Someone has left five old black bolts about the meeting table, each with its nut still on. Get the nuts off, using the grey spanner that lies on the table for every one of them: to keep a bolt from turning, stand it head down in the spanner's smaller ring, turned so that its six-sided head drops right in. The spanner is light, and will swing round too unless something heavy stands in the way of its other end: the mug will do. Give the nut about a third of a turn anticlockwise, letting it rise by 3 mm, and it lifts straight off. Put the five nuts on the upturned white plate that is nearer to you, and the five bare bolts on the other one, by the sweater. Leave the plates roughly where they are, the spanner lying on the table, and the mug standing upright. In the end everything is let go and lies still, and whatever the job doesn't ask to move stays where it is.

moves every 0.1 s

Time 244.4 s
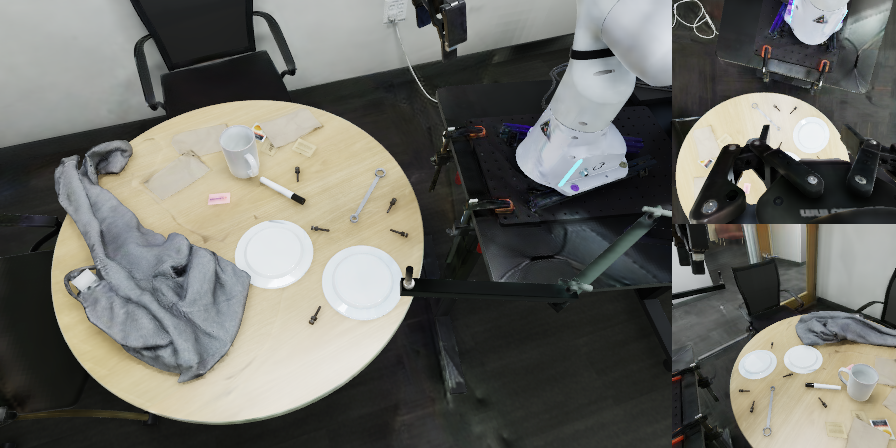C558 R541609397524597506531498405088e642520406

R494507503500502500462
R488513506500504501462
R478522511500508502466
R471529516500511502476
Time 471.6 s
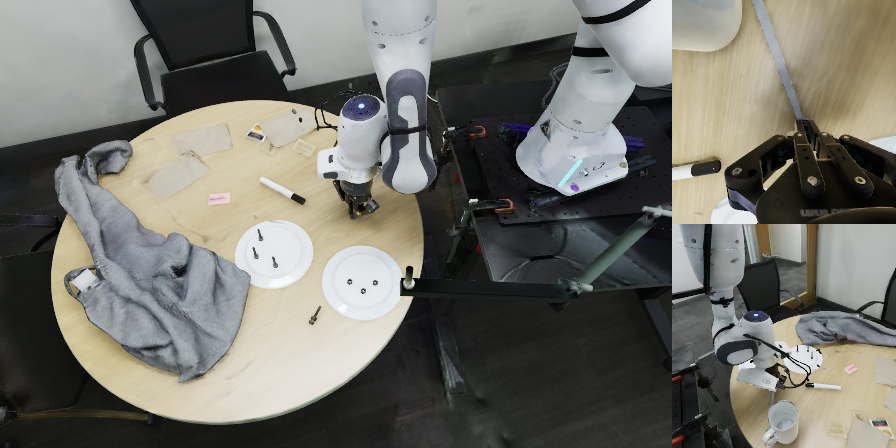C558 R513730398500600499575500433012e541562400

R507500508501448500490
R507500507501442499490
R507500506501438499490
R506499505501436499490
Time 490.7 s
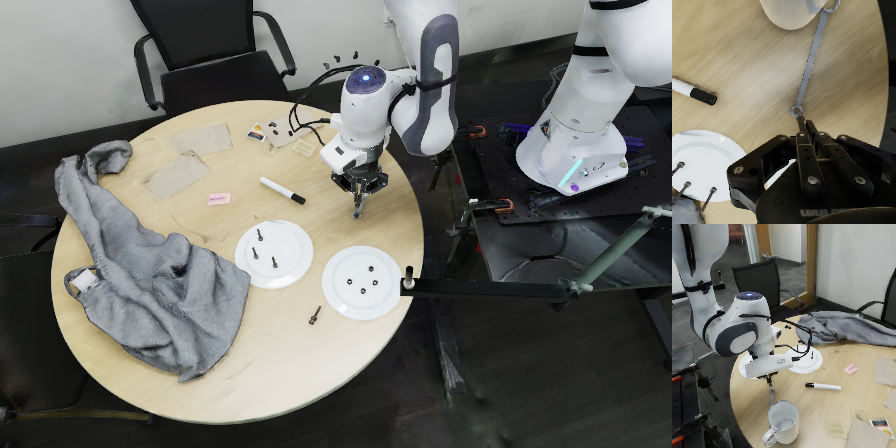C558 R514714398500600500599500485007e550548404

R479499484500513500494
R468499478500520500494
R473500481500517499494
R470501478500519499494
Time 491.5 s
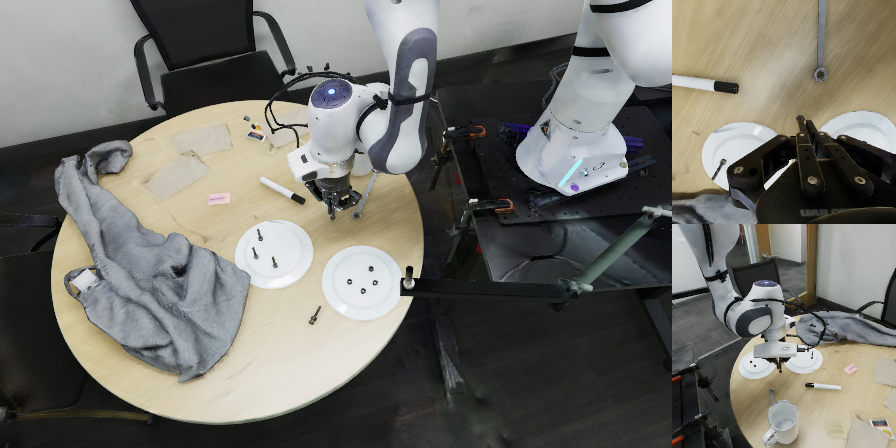C558 R498713388500600500589500455007e548550400

R475504481500518499494
R471504478500519499494
R467504477500521499494
R473504482500518500494
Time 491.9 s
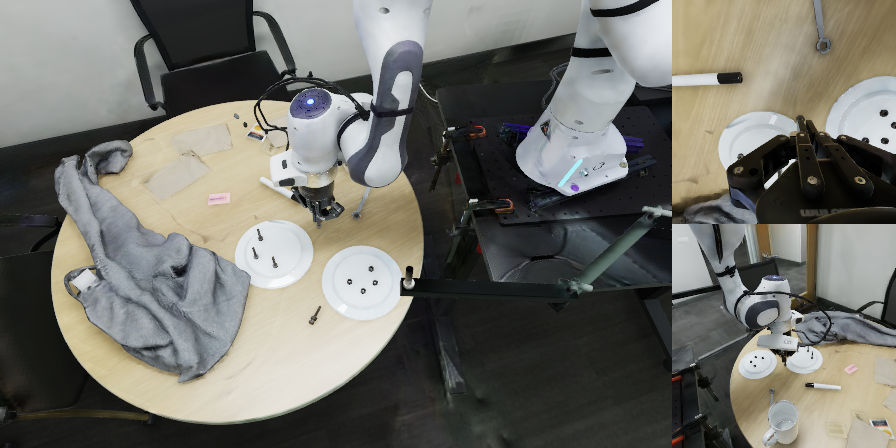C558 R490713382500600500580500440007e547552395

R470505479500519500494
R468505477500522500494
R474505483500518499494
R472506483500518499494
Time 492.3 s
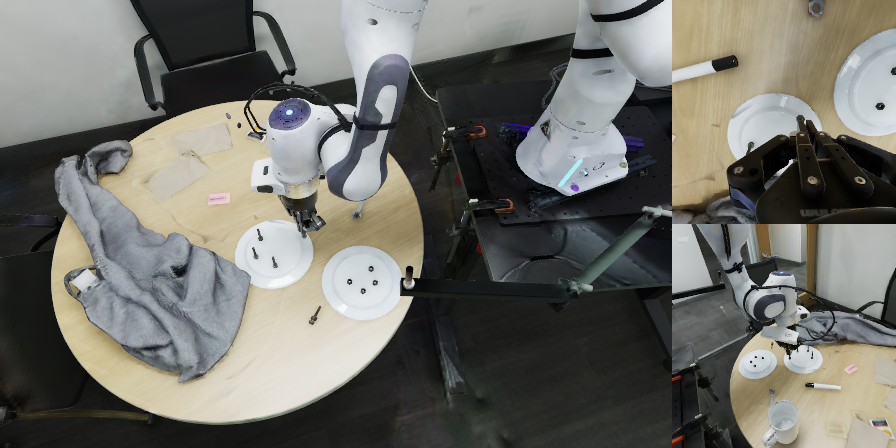C558 R482713375500600499568500427007e545555391

R473507485500517499494
R473508486501517500494
R478508489501513500494
R486513493501509500494
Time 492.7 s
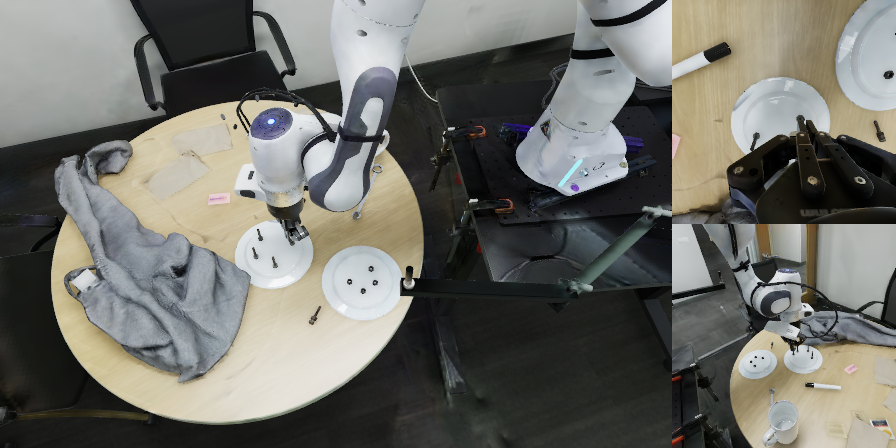C558 R475714371500600499557500418007e544558388

R492516497501506500494
R495518500500504500494
R496517501500504500494
R496515501500503500494
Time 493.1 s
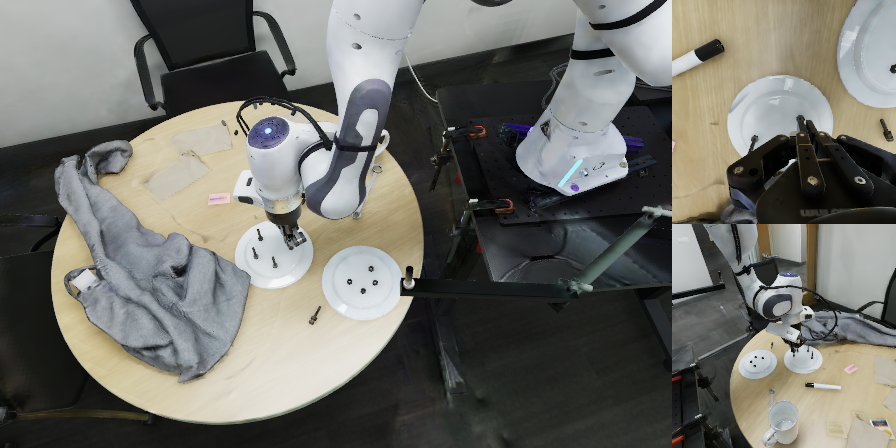C558 R475718370501600500555499417007e542562387

R495513501500503500494
R495512501
R495513501
R496510501
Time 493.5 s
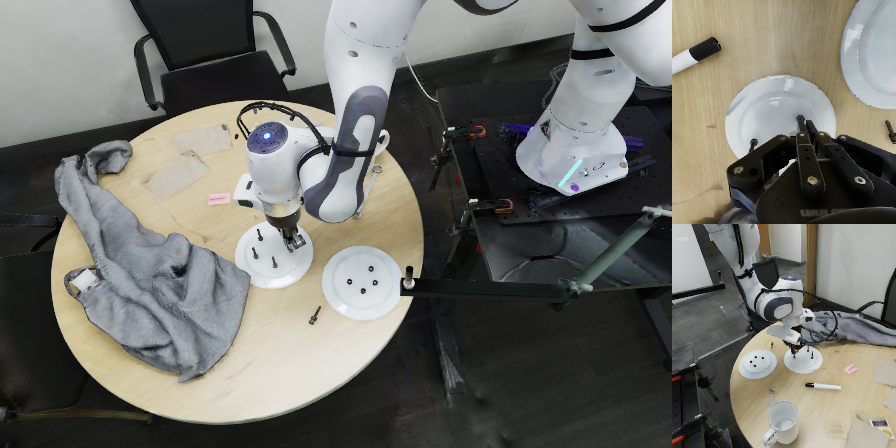C558 R475720370501600500555499417007e541564387

R496508501
R496505501
R496503501
R497502501
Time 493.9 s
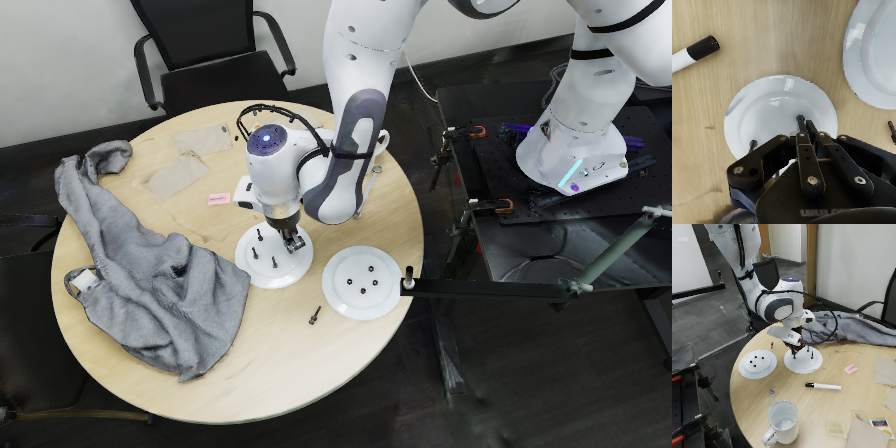C558 R474721370502600500555499416007e541565387

R497503501
R498503501
R498502500
R499502499
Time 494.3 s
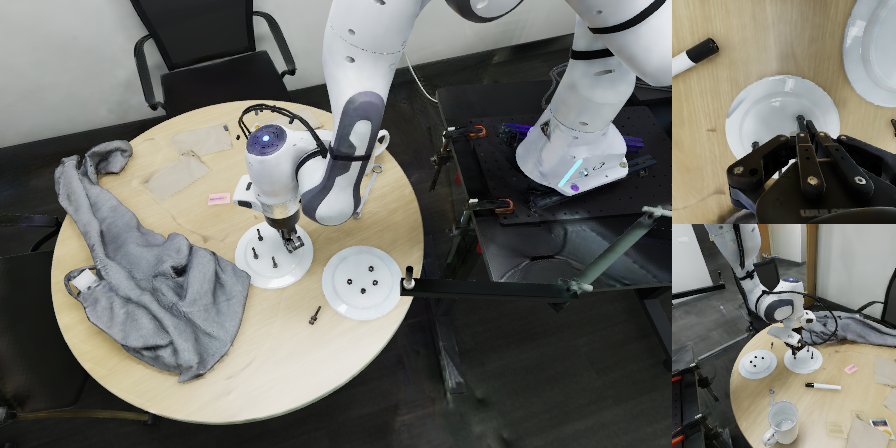C558 R474722371502600500553499415007e541566386

hold
hold
hold
hold
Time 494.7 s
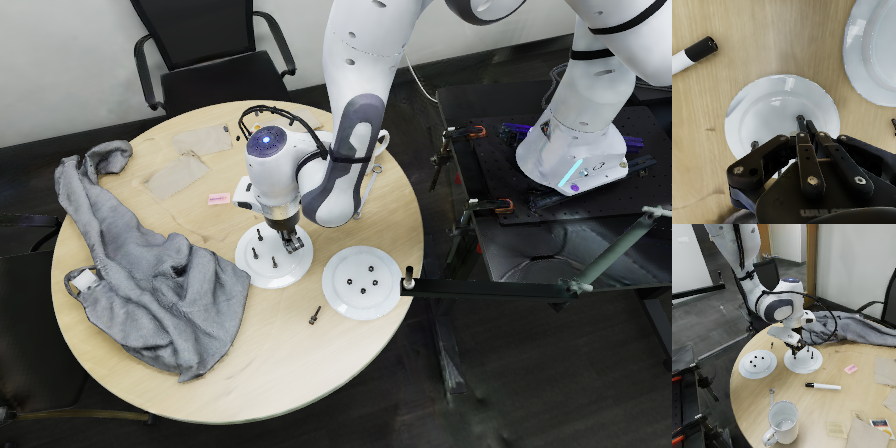C558 R474722370501600500553499415007e541566385

hold
hold
hold
hold
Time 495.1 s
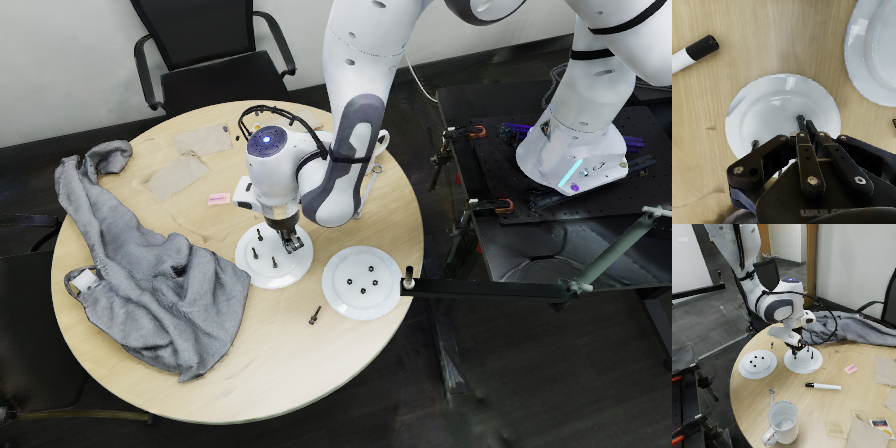C558 R473722371501600500553500415007e540566385

R501499500500500500522
R501499500500500500522
R501499500500500500519
R501499500500500500510
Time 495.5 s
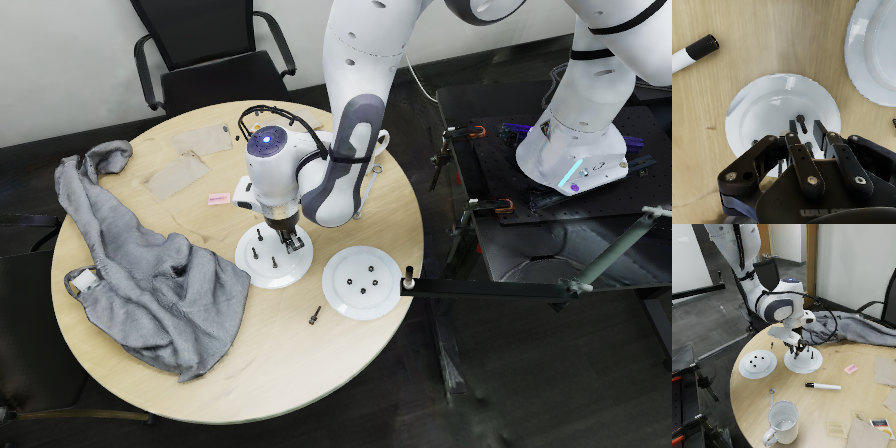C558 R473722371501600500553500415028e541566385

hold
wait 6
R501490500
R501482500
R504473494496497502508
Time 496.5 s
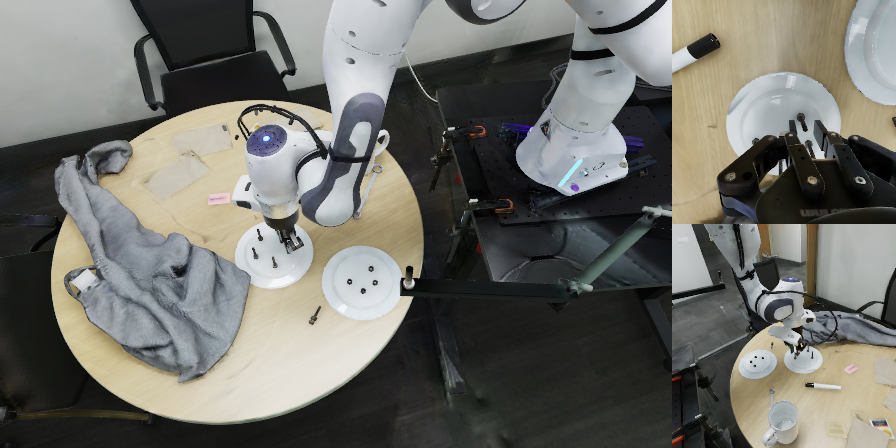C558 R473721370500600500554500416030e541565386

R509467487492494504508
R515472478487491506505
R520480474484488508500
R522487472482487509500
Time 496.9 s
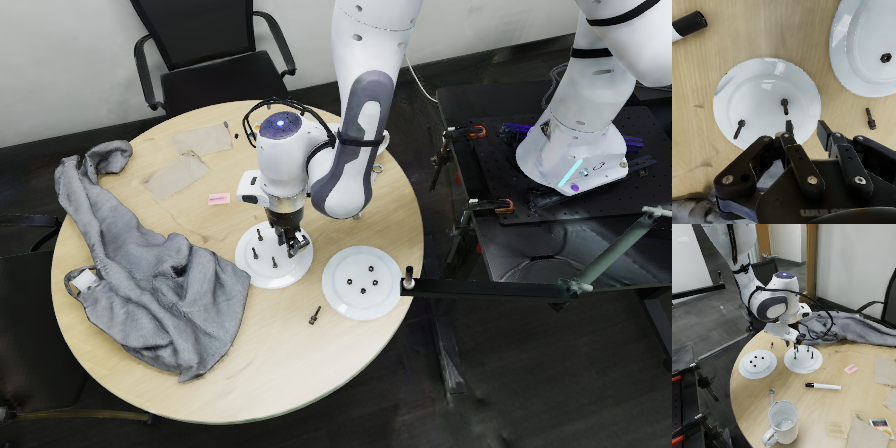C558 R475715363493599488562494421036e542560393

R522492472482486510500
R520493471482486512500
R518495469482486513500
R517498466482486514500
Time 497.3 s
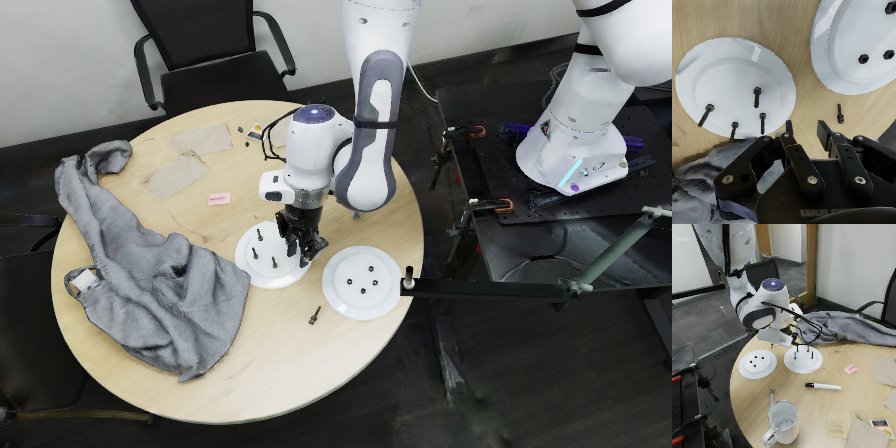C558 R481713356485594470573489432036e541563408

R515499465481486515500
R514499464481486516500
R512499463481487517500
R511498462481488518500
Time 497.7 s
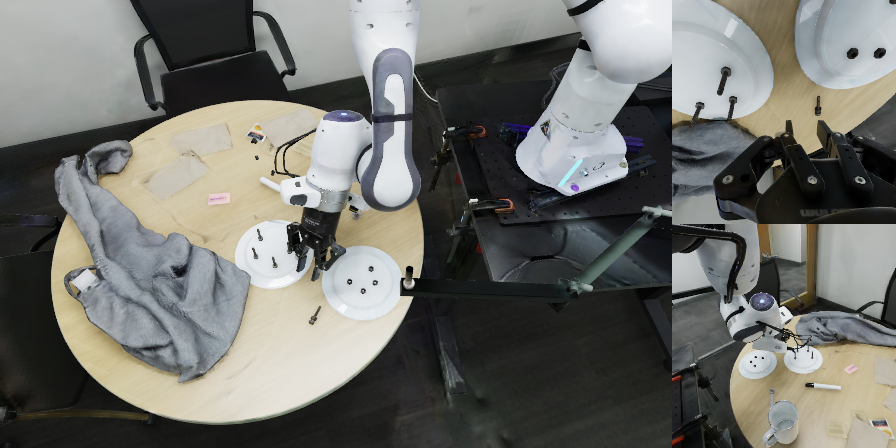C558 R486713347478585452583491445036e540573423

R511498461481488518500
R508507465484490516500
R504514471486493514500
R500519477489495512500
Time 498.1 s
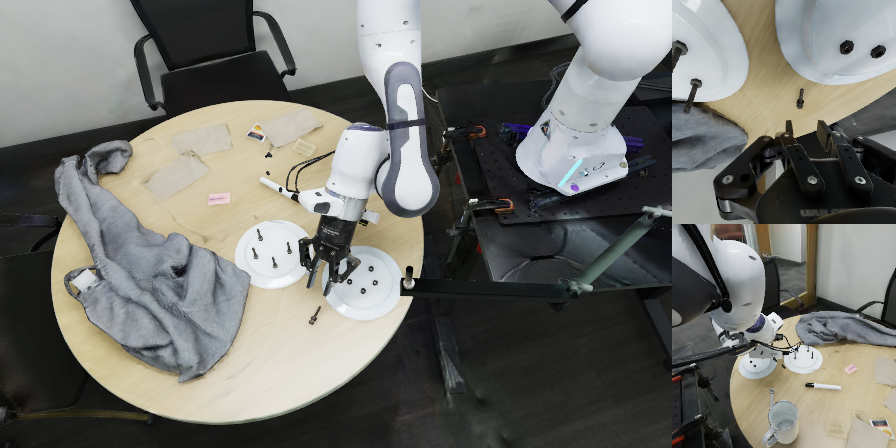C558 R492716339473574439589496455036e541589434

R495519480491497510500
R491513484493498508500
R489511488495499506500
R488508491496499505500
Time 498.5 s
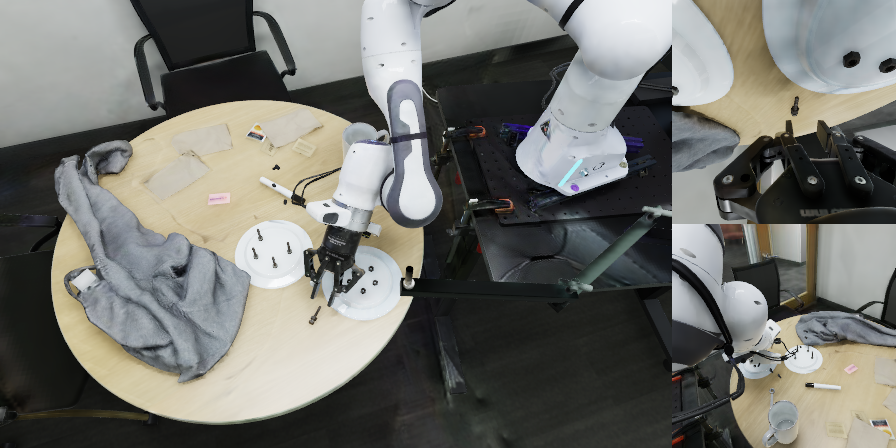C558 R493722336471570435590498457036e542600437

R488507493497500504500
R489506494497500503500
R491507495497500503500
R491507495497499503500
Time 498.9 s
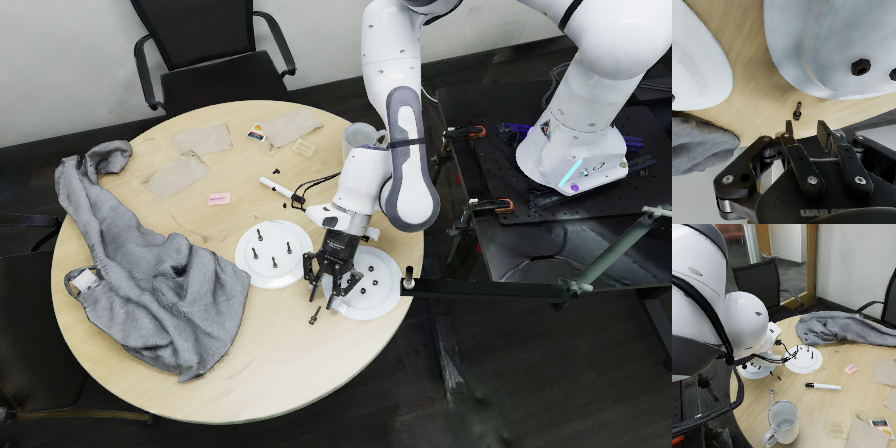C558 R492724335470569434590498457036e543604437

R492507496498499503500
R492505496498499502500
R493502496
R493500496
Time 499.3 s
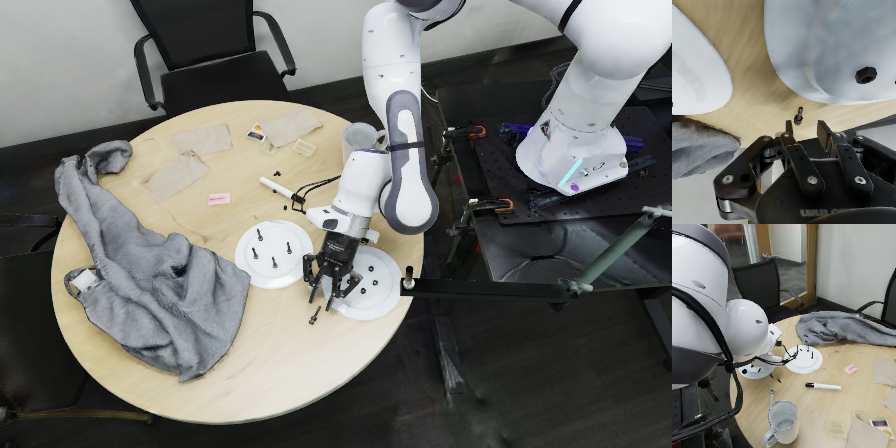C558 R492726335469568434590499456036e543607437

R493499496
R494499496
R494499496
R495499496
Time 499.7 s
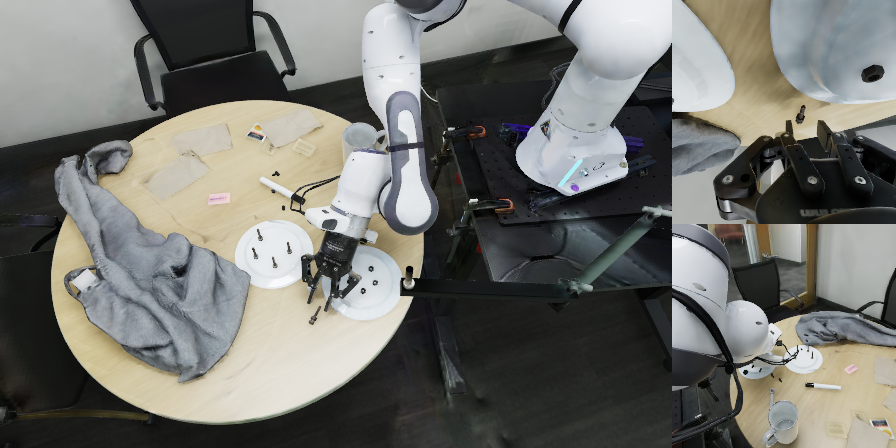C558 R491726335468568433590500457036e543608437

R497500497
R498500498
hold
hold
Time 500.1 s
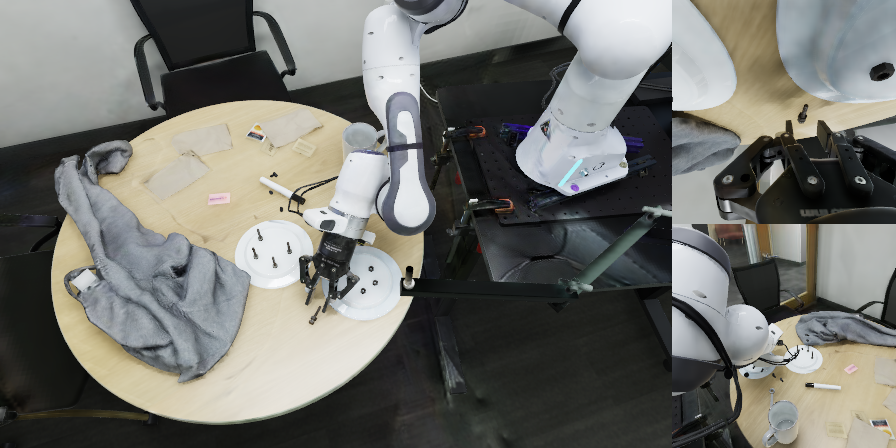C558 R490726334469567433591500458036e544609438

hold
hold
hold
hold
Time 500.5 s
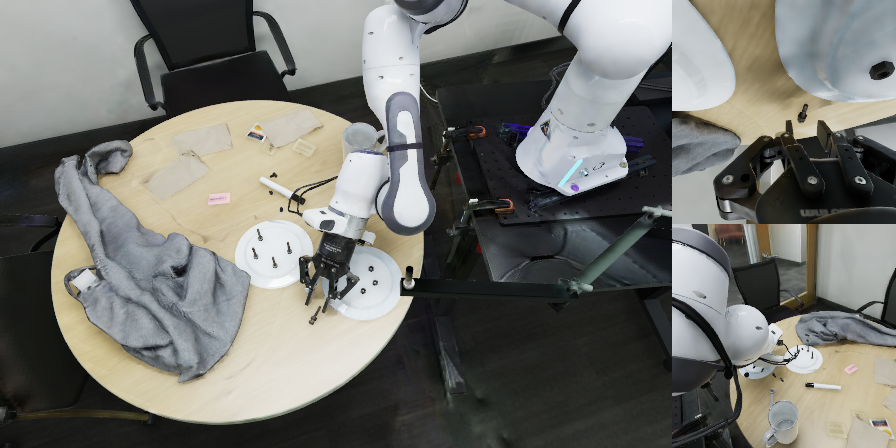C558 R490726334469567433590499457036e544609438

R501504500500500500488
R502507500500500500488
R501508500500501500492
R501511501
